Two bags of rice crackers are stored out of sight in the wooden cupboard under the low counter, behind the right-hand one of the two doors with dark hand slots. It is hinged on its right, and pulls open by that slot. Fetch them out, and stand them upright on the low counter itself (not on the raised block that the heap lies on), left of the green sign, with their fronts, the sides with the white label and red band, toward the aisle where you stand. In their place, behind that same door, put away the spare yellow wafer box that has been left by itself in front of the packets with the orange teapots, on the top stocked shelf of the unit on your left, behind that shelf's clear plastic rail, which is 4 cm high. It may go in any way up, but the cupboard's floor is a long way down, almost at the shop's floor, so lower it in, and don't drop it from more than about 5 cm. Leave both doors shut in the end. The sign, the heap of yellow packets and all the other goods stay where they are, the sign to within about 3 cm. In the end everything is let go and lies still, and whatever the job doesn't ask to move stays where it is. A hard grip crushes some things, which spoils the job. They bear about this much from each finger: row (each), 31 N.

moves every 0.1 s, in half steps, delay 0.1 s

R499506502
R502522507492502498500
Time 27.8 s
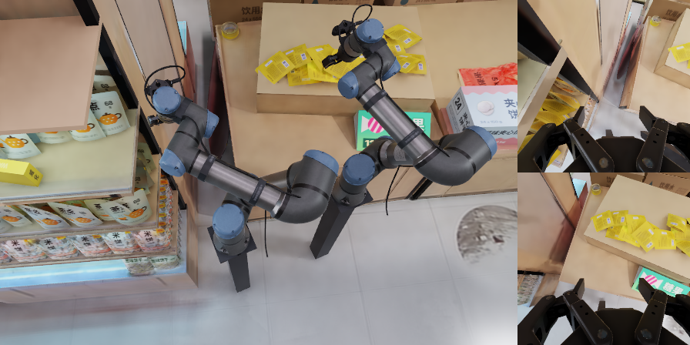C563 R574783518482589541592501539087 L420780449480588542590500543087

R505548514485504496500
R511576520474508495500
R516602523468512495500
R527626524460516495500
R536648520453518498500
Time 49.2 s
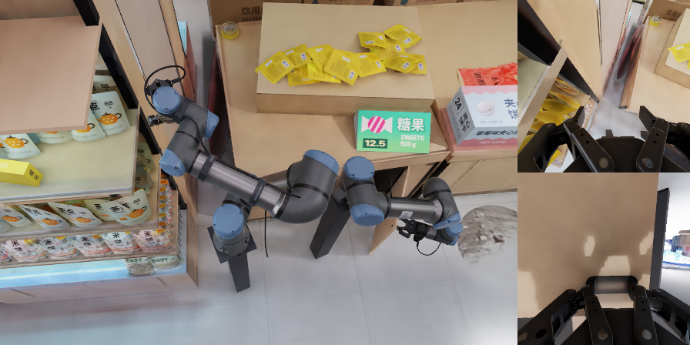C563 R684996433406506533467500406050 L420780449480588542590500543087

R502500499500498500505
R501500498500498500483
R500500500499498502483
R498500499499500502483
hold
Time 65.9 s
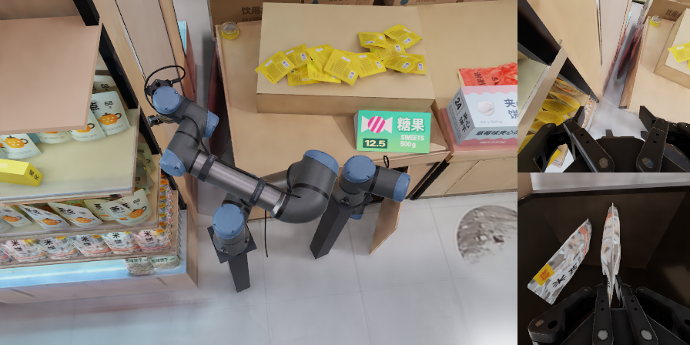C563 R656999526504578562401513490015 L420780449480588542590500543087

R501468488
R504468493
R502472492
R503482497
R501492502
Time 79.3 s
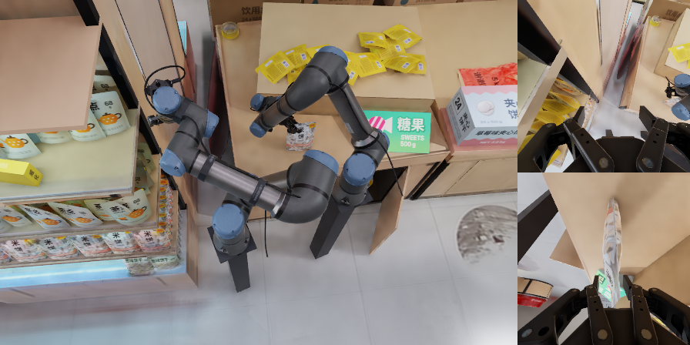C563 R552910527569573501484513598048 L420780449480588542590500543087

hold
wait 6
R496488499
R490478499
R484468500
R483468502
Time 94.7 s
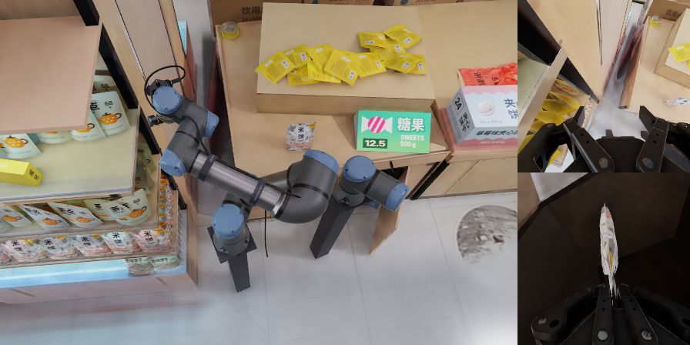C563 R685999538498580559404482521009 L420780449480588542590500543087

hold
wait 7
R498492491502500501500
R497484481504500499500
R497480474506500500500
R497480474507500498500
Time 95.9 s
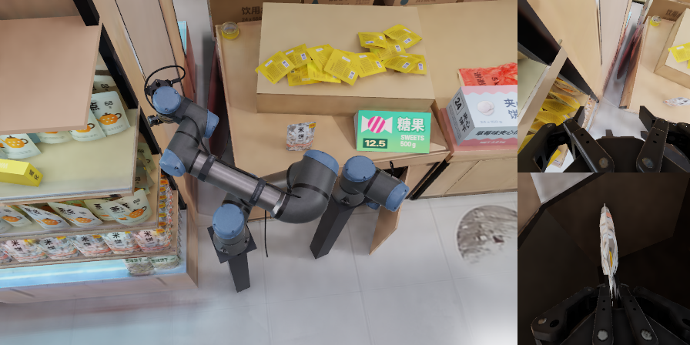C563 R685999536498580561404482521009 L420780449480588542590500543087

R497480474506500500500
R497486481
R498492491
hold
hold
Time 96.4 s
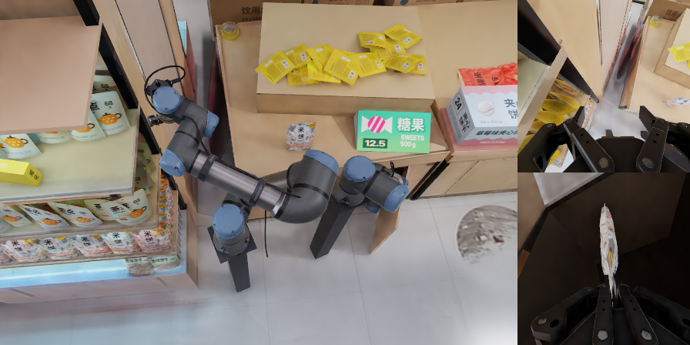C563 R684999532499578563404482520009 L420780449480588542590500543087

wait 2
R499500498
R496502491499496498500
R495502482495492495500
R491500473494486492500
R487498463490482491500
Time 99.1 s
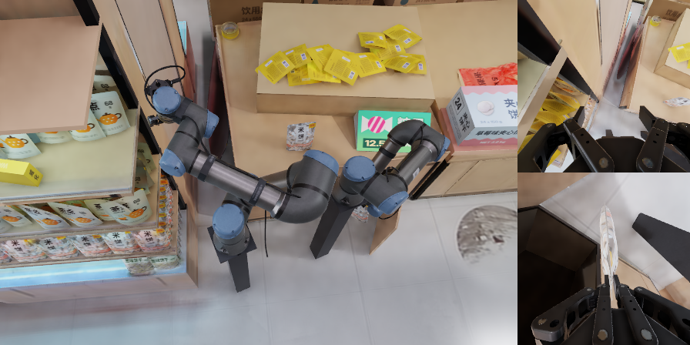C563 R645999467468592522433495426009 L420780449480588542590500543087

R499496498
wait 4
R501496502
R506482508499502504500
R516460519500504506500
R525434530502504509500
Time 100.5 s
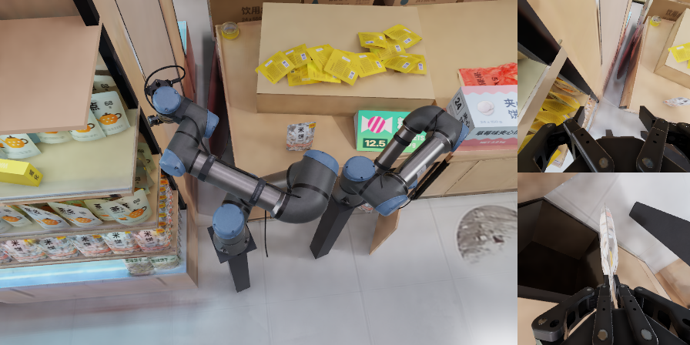C563 R651978474459588525431488428009 L420780449480588542590500543087

R516326509505510518500
R506320500507510519500
R493320488507512519500
R481326480510512517500
R468332473510512517500
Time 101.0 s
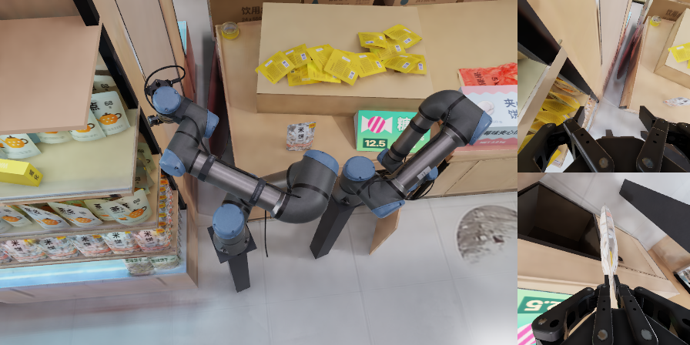C563 R653939474449579533428481433009 L420780449480588542590500543087

R457344468510512517500
R451358466508512517500
R447376465506512514500
R446394469507510512500
R450414472508510510500
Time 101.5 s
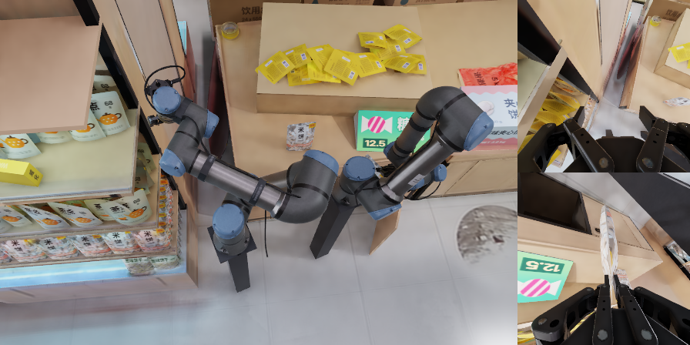C563 R642906467443570543425476439009 L420780449480588542590500543087

R456434478506508508500
R467452483505506505500
R480472490
R493488496
hold
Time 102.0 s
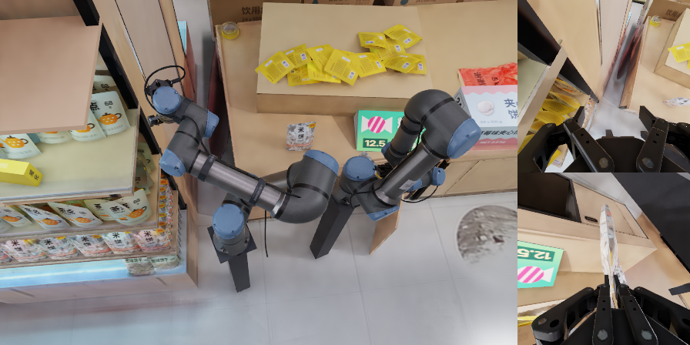C563 R634893462441565548423474441009 L420780449480588542590500543087

hold
hold
hold
hold
hold
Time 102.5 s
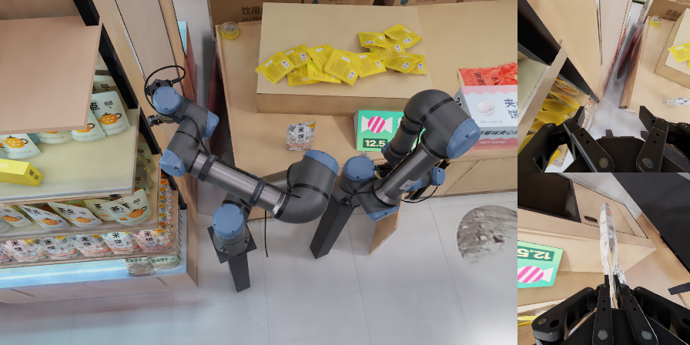C563 R634893462441565548423474441009 L420780449480588542590500543087

hold
R502502507500498500500
R508504523500490500500
R515510550499476498500
R520514580499462496500
R514520608500452494500
R503522633500444494500
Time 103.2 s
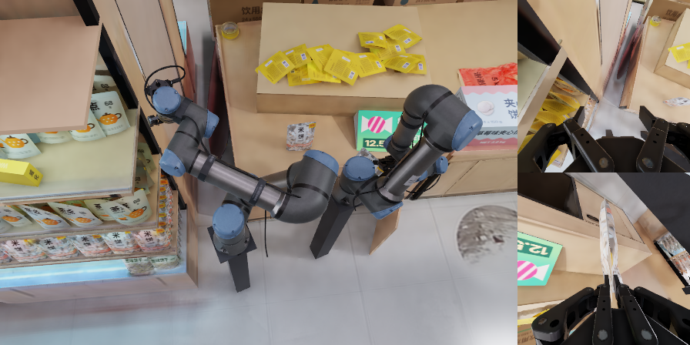C563 R637895473436567538433475430009 L420780449480588542590500543087

R483522653500438492500
R459522667500436492500
R433520670502434492500
R409520666502436492500
R392516653502440492500
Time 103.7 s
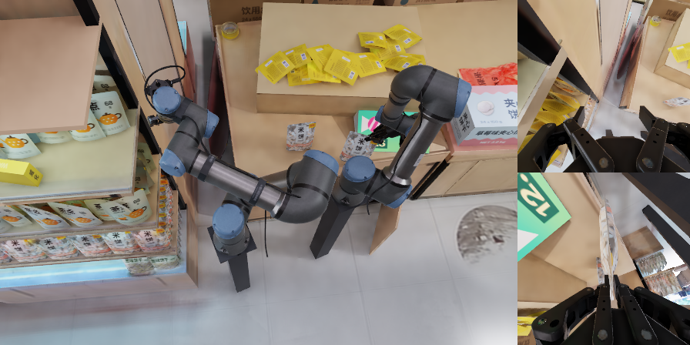C563 R629899509429571504473479406009 L420780449480588542590500543087

R384514630502446494500
R389510604502454494500
R409508575503464497500
R440506546502478499500
R472504517500490500500
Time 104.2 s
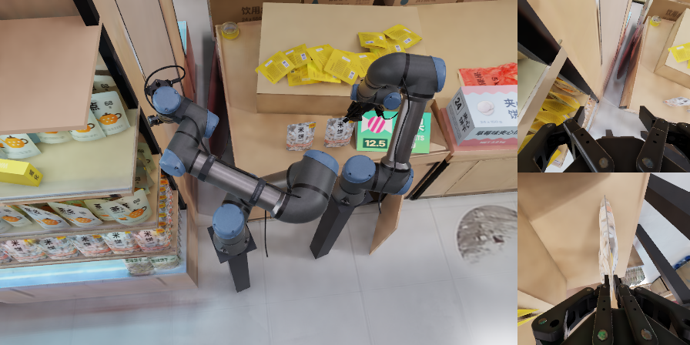C563 R606902534435574480509482402009 L420780449480588542590500543087

R493502504
hold
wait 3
R501506498
R501510498
R500512500
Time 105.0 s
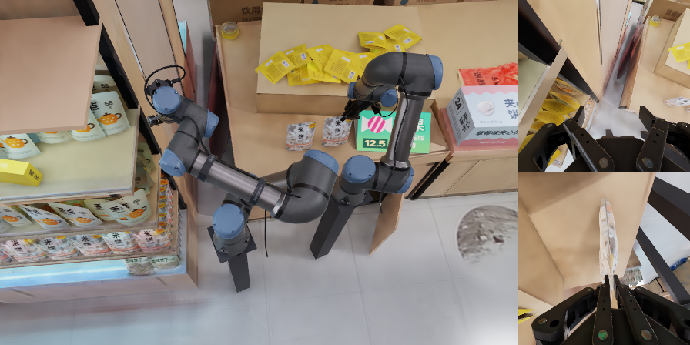C563 R604902536436574478511481402009 L420780449480588542590500543087

R500510500
R500508500
R500506500
R500506500
R500506500
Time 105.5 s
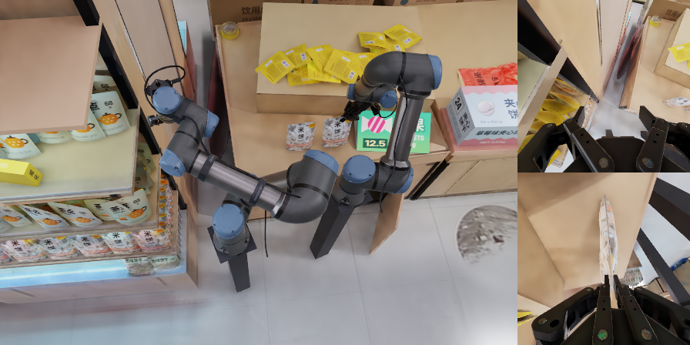C563 R604904536436574478511481402009 L420780449480588542590500543087

R500506500
R500506500499500502500
R500506500
R500506500
R500506500
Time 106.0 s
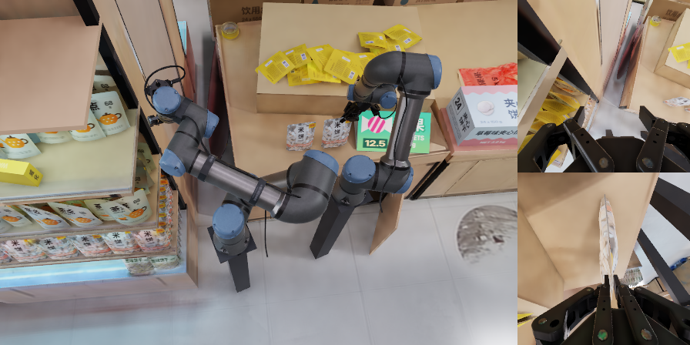C563 R604906536435573478512481402009 L420780449480588542590500543087

R500506500
R500506500
R499504502
R500506500
hold
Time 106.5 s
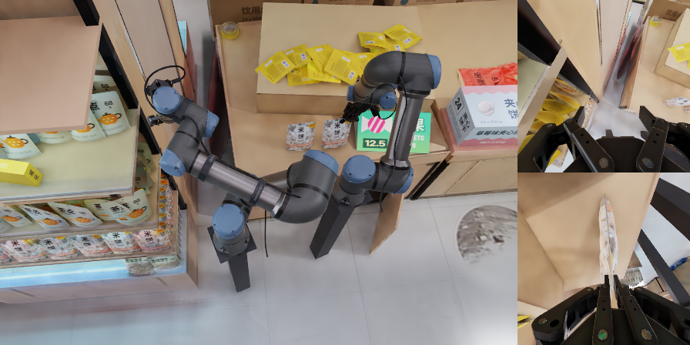C563 R604907536435573478512481402009 L420780449480588542590500543087

hold
hold
hold
hold
R500500500499500502540
R500500500499500502540
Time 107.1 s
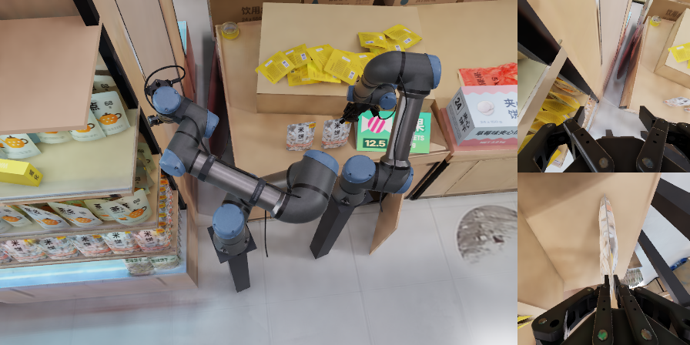C563 R604907536435573478512481402010 L420780449480588542590500543087

R500500500500500500540
R499500502500500500532
R500500500500500500519
R499498502502500501507
hold
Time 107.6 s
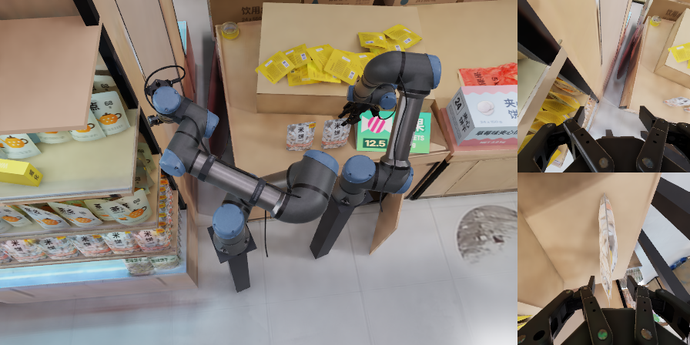C563 R604907536435573478512481402055 L420780449480588542590500543087

hold
hold
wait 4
R506488502
R510478503
R515470504
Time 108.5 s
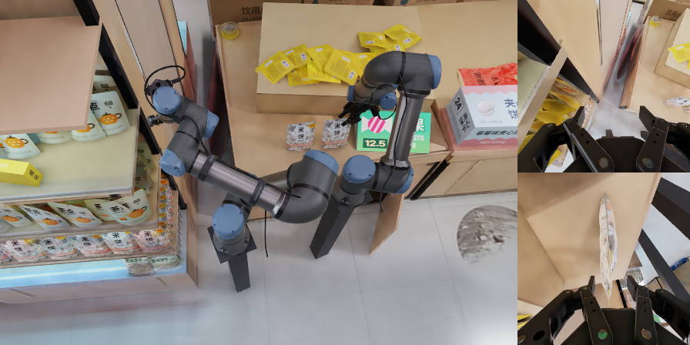C563 R604906536435573479512482402055 L420780449480588542590500543087

R515472504
R515472504
R514474504
R513472506
R515472506
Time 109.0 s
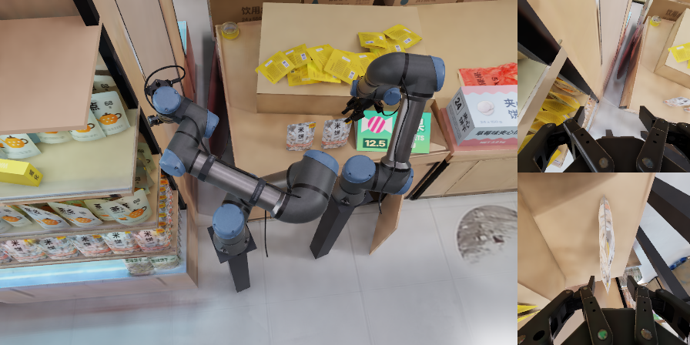C563 R607900537435573479512482402055 L420780449480588542590500543087

R515470506
R515470504
R515470504
R515472504
R510484503
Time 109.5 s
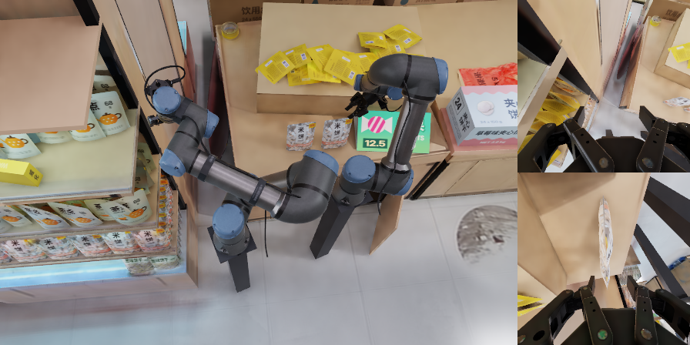C563 R611893538435573479512482402055 L420780449480588542590500543087

R504494501
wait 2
L500500494498498499500
L501500473492492500500
L503500443481484501500
L507496413472476503500
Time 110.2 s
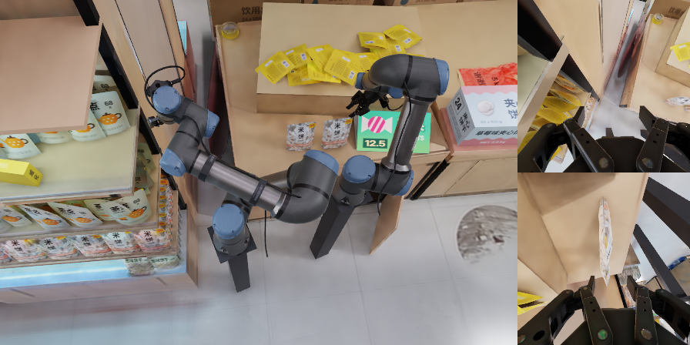C563 R611891538435573479512482402055 L420781446479590539589501546087

L512490387464470505500
L520480367459464507500
L524470349456462509500
L533458341453460512500
L538448336453460514500
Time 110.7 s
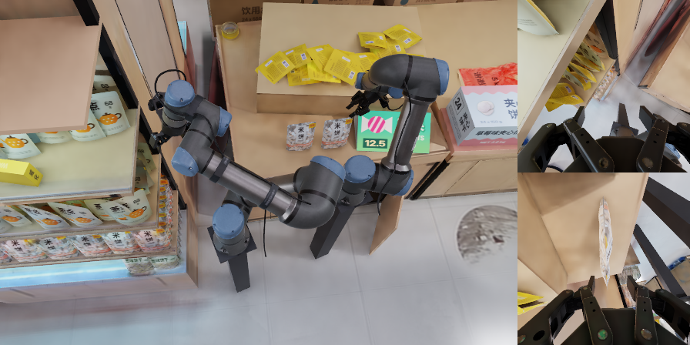C563 R611891538435573479512482402055 L424777417469595503574522564087

L543438342454462517500
L544434352458466516500
L543432371462470517500
L540438393467476516500
L532448420475482514500
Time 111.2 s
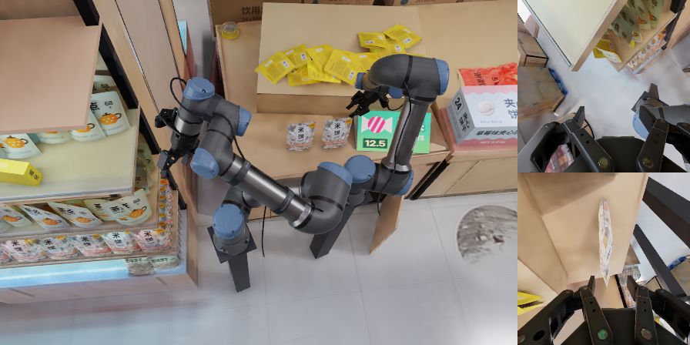C563 R611891538435573479512482402055 L434763384463585462551552569087

L522468450485488508500
L510486478493494502500
L504496495
hold
hold
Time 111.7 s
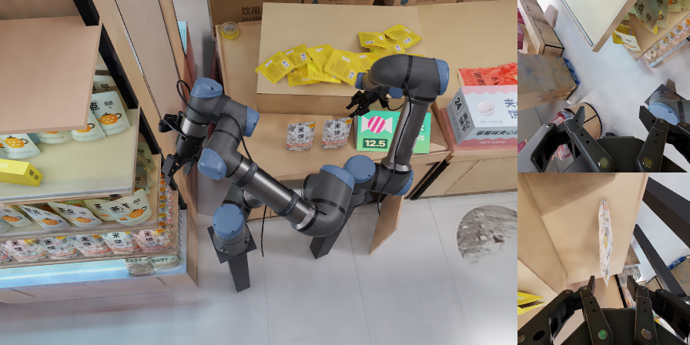C563 R611891538435573479512482402055 L437758375462579452543561566087

hold
hold
L493500504504500501500
L477504516510498503500
L451510534519494505500
L424516552527490507500
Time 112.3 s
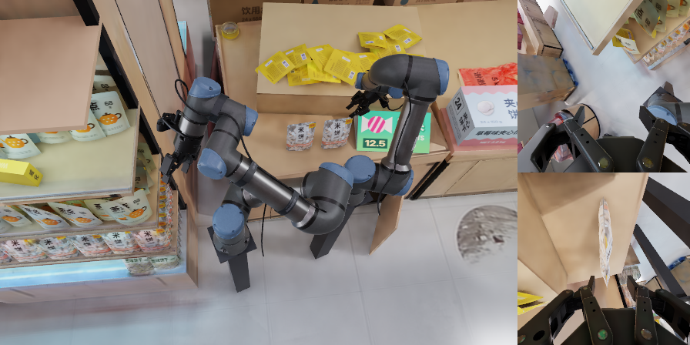C563 R611891538435573479512482402055 L435758377462581455542559569087

L394518562534486511500
L366516567539484515500
L341512565545484518500
L321506557548486523500
L306498543548488528500
